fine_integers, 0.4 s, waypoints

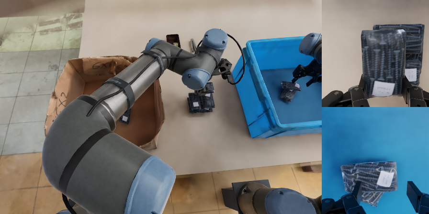R 513 -710 81, -15 3 -99, -36 -93 3, 65. L 498 -168 124, -2 -5 -100, -100 0 2, 47. Camera 119 55 835, 39 -5 -92, -9 -100 2
51323,-71032,8127,-30744,5828,2392,6496,49778,-16760,12384,21891,-21911,304,4747

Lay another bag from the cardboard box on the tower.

51642,-70562,8050,-28375,12941,3029,6480,49759,-16763,12361,21882,-21920,285,743
